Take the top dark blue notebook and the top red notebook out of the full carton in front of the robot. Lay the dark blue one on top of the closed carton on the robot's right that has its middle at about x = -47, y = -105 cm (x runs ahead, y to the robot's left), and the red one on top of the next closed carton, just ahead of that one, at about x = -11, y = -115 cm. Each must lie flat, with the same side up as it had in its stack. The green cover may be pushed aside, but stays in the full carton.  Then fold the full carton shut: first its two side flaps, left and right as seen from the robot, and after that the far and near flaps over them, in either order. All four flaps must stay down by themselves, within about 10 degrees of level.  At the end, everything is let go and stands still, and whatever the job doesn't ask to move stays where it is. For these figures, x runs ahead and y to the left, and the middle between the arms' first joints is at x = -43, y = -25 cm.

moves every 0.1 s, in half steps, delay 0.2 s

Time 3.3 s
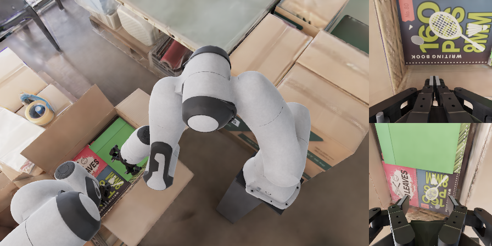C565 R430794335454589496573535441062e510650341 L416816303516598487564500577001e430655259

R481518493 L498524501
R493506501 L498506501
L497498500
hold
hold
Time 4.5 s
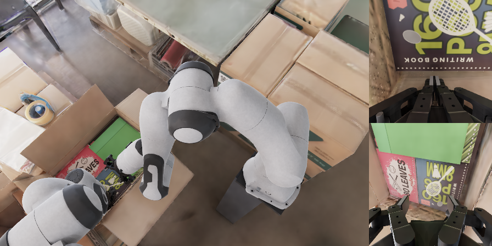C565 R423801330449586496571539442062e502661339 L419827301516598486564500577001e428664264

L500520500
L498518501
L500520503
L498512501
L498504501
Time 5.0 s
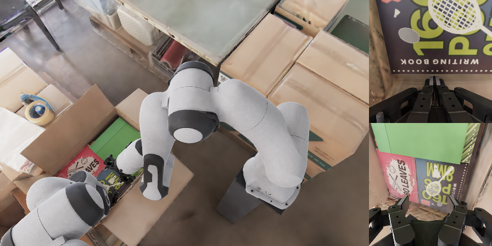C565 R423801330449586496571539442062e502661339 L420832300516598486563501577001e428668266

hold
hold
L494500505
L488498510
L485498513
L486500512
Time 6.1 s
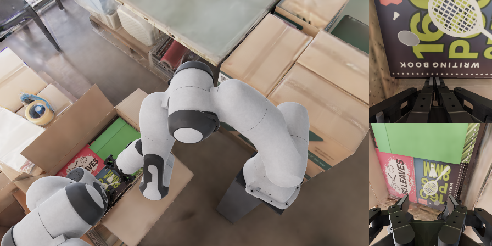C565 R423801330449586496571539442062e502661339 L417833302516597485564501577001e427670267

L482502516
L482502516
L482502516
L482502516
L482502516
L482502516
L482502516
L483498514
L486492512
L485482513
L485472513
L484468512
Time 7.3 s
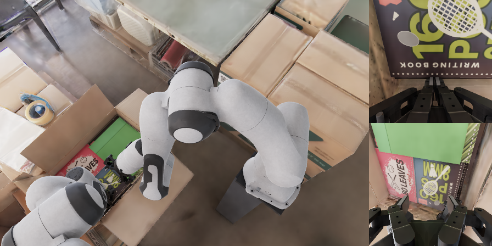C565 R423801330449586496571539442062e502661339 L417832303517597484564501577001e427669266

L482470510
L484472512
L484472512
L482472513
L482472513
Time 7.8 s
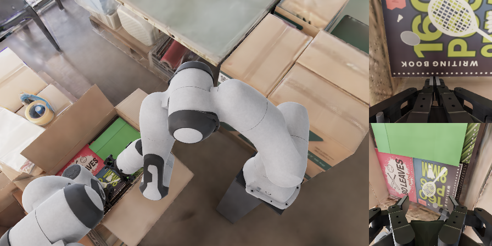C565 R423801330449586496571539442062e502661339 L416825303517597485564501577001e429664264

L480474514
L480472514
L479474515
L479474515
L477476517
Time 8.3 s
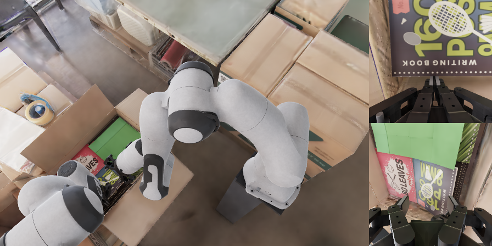C565 R423801330449586496571539442062e502661339 L415819305517597485564501577001e430659262

L477476517
L477476517
L476478518
L477478520
L477480520
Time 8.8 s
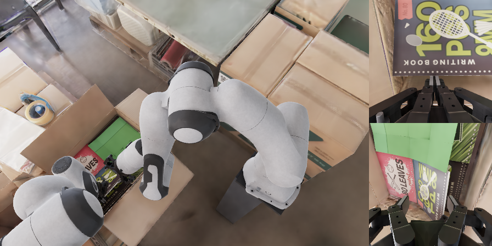C565 R423801330449586496571539442062e502661339 L412813306517597485564501577001e431655260

R487524498 L482488516
R474546494 L488498510
R467560492497500500500 L492504507
R468556493 L494502505
R475520505 L498496501
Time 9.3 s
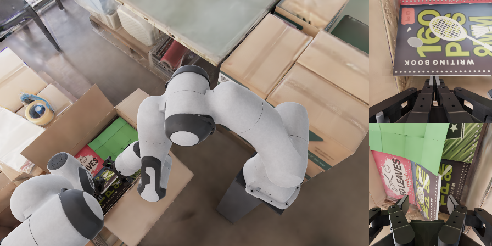C565 R421807329450586496571538441062e499665338 L410809308516597485564501577001e432653259

R479492510 L503490497
R477474520 L509484492
R471472525 L514484488
R468478527 L512488492
R470484523 L509490495
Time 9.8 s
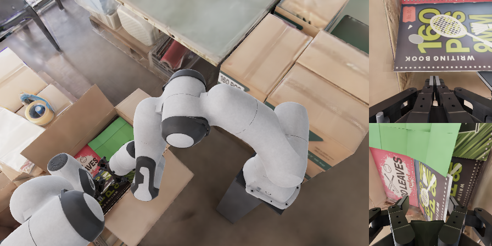C565 R414809331450586495571538441062e498670339 L411807307516598486564501577001e433651258

R485492510 L504494499
R496498501
hold
hold
hold
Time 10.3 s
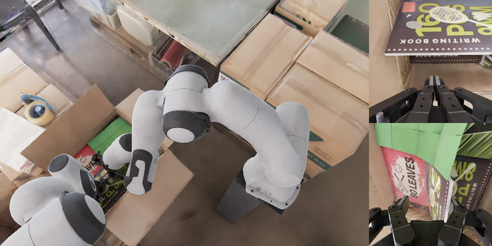C565 R409806335450587495571538441062e499669342 L413805306516598486564501577001e434649257

hold
hold
hold
hold
R500500500500500500460 L514488483
R500500500500500500460 L529474467
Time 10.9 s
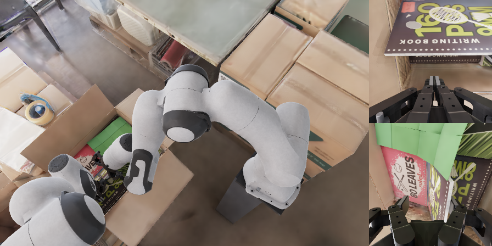C565 R409806335450586495571538441062e499669342 L413805306516598486564501577001e435648256

R500500500500500500460 L534448444508500509499
R500500500500500500460 L529432436516500518499
R500500500500500500460 L524422421522500526499
R500500500500500500468 L523422420525500529499
R502496499500500500477 L517438440521500524499
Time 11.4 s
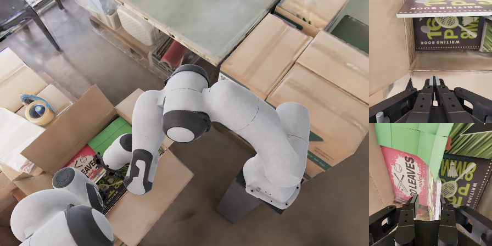C565 R410806335450586495571538441028e499669342 L419794295508599494564500577001e442637247

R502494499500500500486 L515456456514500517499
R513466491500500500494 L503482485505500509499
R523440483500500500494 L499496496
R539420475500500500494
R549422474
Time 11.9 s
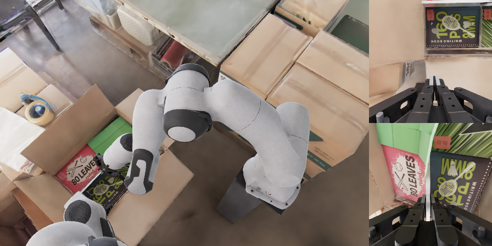C565 R410804334450586495572538442006e499667342 L422782283492599508564499577001e456626234

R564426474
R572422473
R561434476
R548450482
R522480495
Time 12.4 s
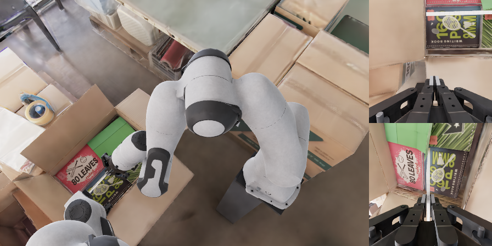C565 R423784327449586494572539442006e512647337 L422783283492599507564499577001e456626235

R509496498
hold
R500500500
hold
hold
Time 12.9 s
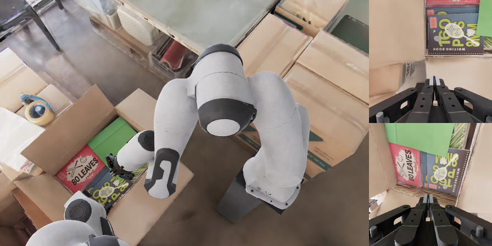C565 R429777325449586495572539442001e518640335 L422783283492599507564500577001e456626235

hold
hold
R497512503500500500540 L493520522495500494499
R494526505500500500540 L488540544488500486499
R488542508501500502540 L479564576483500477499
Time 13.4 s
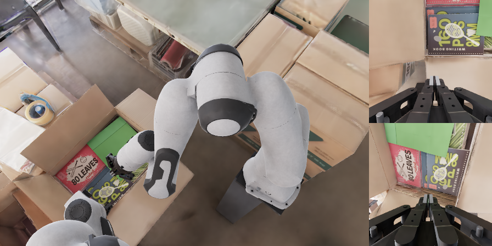C565 R429777325449586495572538442003e517641335 L422783284493600506564500577001e455627237

R487546509501500502540 L476574586482500476499
R487550509501500502540 L478580579483500477499
R485550510501498502533 L485582568483500480499
R484550512501500502525 L495584544490500485499
R487548509500500500516 L499586530495500491499
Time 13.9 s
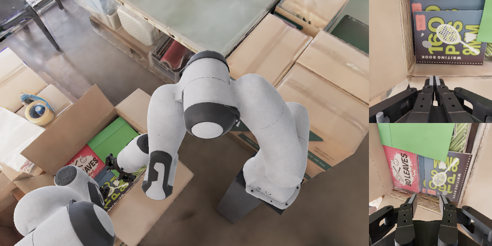C565 R427787326450586495571538441038e511648336 L417798299509599492564500577001e441640251

R488538508500500500508 L508586509
R490532506 L510584502
R492526507 L508566501
R494522505 L506552500
R495510504 L501524504
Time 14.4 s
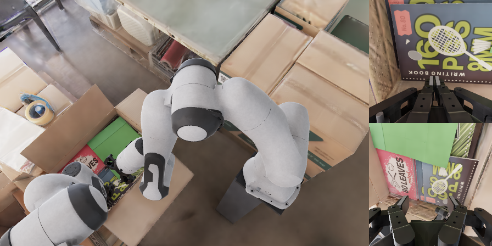C565 R424799329450587495571538441062e504658338 L418823305516598486564500577001e431660264

R497502503 L501506504
L500496503
hold
hold
hold
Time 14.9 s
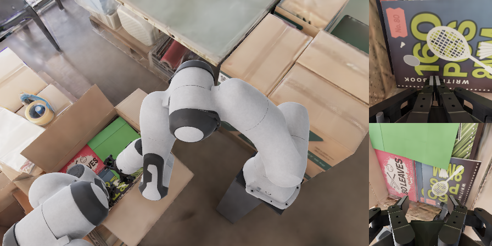C565 R423801329450586495571538441062e502660339 L418827305515598487564500577001e430665267

hold
hold
hold
hold
hold
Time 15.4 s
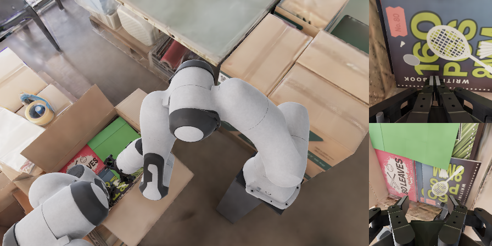C565 R424801329450586495571538442062e502660339 L418827305516598487564500577001e430665267

L501506502
L501512502
L501518502
L498520501
L498518501
L500500500
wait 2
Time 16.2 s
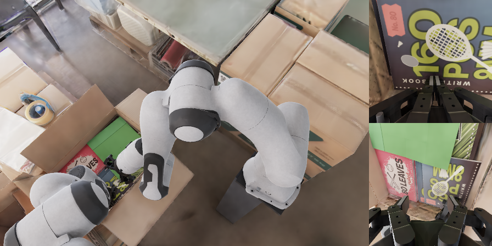C565 R424801329450586495571538441062e502660339 L419829305516598487564500577001e430667267

hold
L500504500
L500508500
L487508503
L474506507
L464508510
L467508510
L471508512
L474504512
L471502512
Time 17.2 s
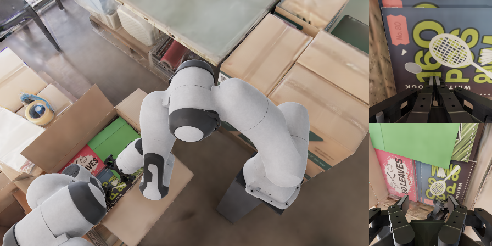C565 R424801329450586495571538441062e502660339 L412830307516598487564500577001e428669267

L471504509
L485494505
L501482502
L524480488
L533486477
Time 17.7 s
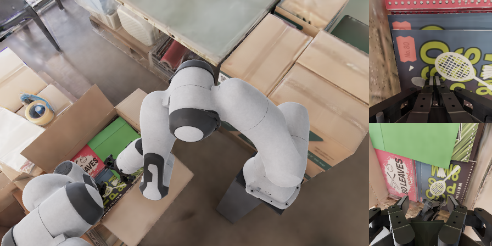C565 R424801329450586495571538441062e502660339 L407830309516598487564500577001e427670267

L533496474
L516500488
L510496494
L512496492
L516496488
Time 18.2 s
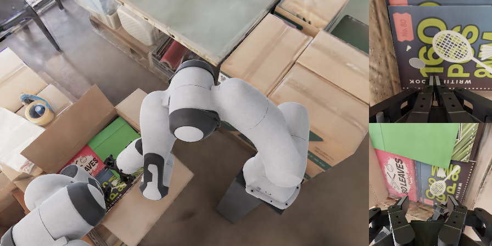C565 R424801329450586495571538441062e502660339 L413827305516598487564500577001e429666266

L516498491
L513498494
L512498492
L512496492
L509496495
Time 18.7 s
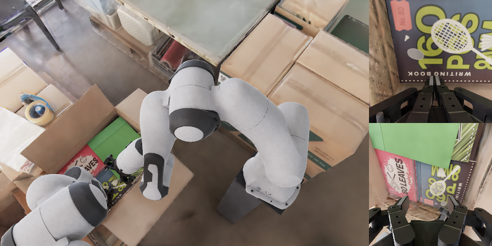C565 R424801329450586495571538441062e502660339 L416826303516598487564500577001e430664266

L504498499
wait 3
L497506503
L495512504
L495514504
L494514502
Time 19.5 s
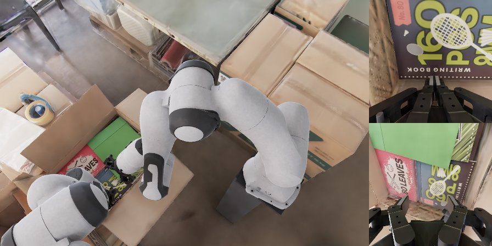C565 R424801329450586495571538441062e502660339 L418826302516598487564500577001e431663266

L494512502
L494512502
L498514501
L498514501
L499510498
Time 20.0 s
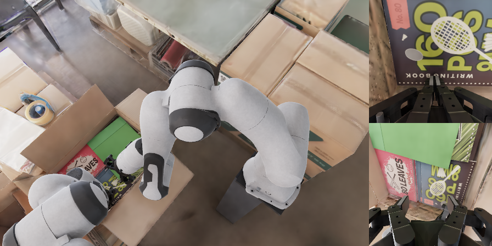C565 R424801329450586495571538441062e502660339 L417829303516598487563500577001e430666267

L497510500
L497514500
L500500500
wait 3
L500504500
L500508500
L492508507
L484506512
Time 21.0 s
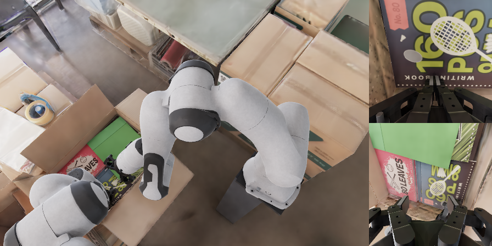C565 R424801329450586495571538441062e502660339 L417831303516598487564500577001e430668267

L477506517
L479506515
L480506514
L479506515
L477508517
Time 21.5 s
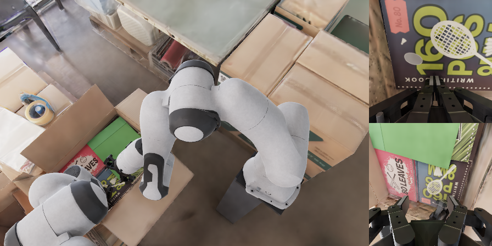C565 R424801329450586495571538441062e502660339 L413831306516598487564500577001e429669268

L479508515
L490500506
L497492500
L515488487
L524488479
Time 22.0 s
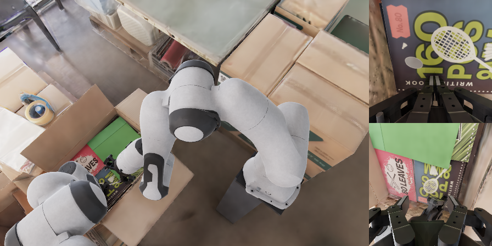C565 R424801329450586495571538441062e502660339 L410831309516598487564500577001e429670268

L527492479
L513496491
L509496492
L511496491
L515496487
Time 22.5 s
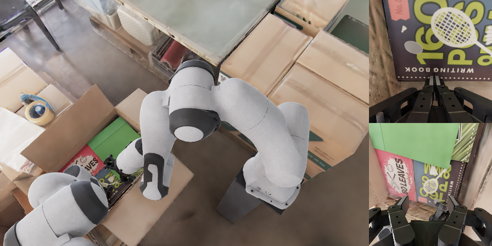C565 R424801329450586495571538441062e502660339 L414829305516598487564500577001e430667267

L513496491
L510494494
L512496492
L510496494
L505498496
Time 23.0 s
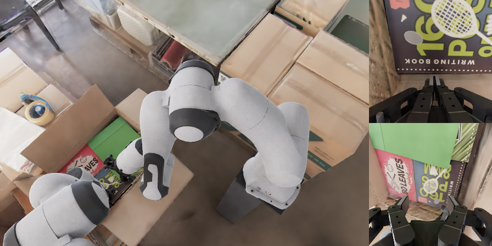C565 R424801329450586495571538441062e502660339 L417828303516598487564500577001e431665267

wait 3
L505504496
L509510492499498498499
L508518493
L503522500
L500522503
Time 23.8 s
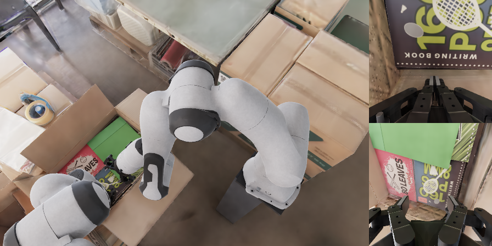C565 R424801329450586495571538441062e502660339 L419829301516598486563500578001e431665267

L501520502
L500512500
L498504501
hold
hold
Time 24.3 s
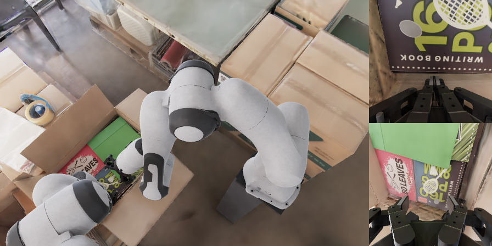C565 R424801329450586495571538441062e502660339 L419833301516598487563500578001e430669268

hold
L495500504
L489500509
L486500512
L489502509
L491504508
L489504509
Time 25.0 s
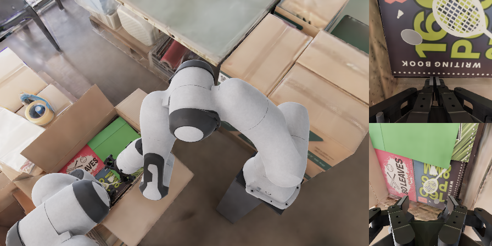C565 R424801329450586495571538441062e502660339 L417832302516598487563500578001e430669268

L485504513
L480504517
L480504514
L480504514
L480504514
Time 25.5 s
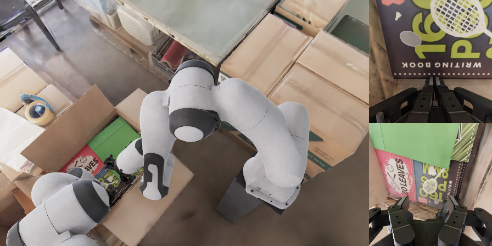C565 R424801329450586495571538441062e502660339 L417833303518597485563501577001e430669269

L482504516
L482502516
L482502516
L482502513
L482502513
L485498513
L486494512
L485482510
L485472510
L484468512
L484472512
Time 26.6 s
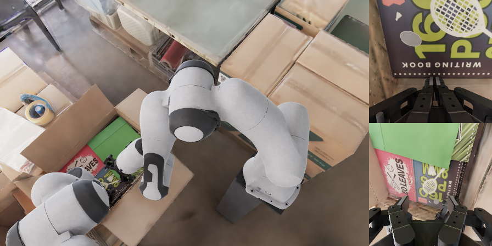C565 R424801329450586495571538441062e502660339 L417831303517597485563500578001e430668268

L484474512
L484472512
L482470513
L482474513
L480476514
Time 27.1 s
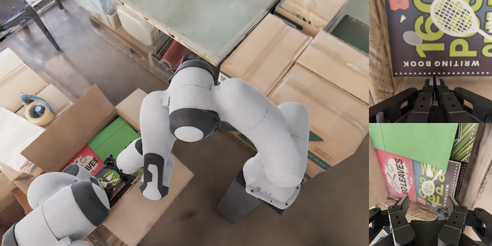C565 R424801329450586495571538441062e502660339 L416824304517597485563500578001e432662266

L480474514
L479474515
L477474517
L477476517
L477478517
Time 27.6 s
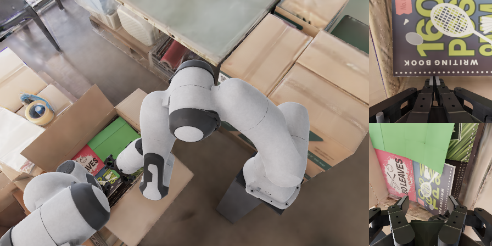C565 R424801329450586495571538441062e502660339 L414818305517597485563500578001e433658264

L476478518
L477478520
R490518498 L477480520
R482534497 L477480520
R476544497 L482490516
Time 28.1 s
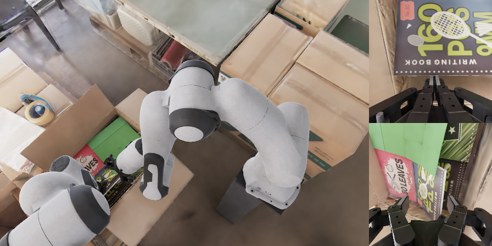C565 R423801329450586495571538441062e502661339 L412811307517597485563500578001e434654262

R476542497 L486498512
R477532498 L491504505
R480532498 L494502502
R483510504 L500496500
R484490512 L506490495
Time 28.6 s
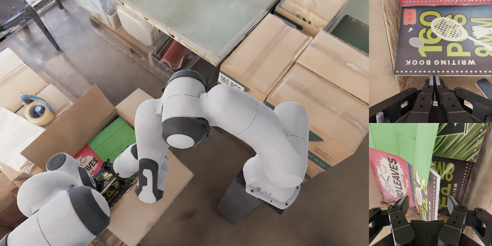C565 R418811328450586495571538441062e497670338 L410809308517598486563500578001e435653261

R476472521 L511486491
R470470526 L514484488
R468476527 L512488492
R473482523 L508492493
R486490512 L506496498
